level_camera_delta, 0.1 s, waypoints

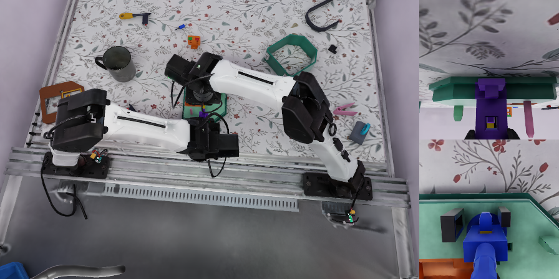R -13 806 400, 2 97 26, 100 -1 -4, 8. L -17 793 317, 3 71 71, -100 0 4, 24. Camera 854, 0 95 31, 100 -1 0

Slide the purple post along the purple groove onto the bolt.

R500500497500500501492 L501499501499500499476
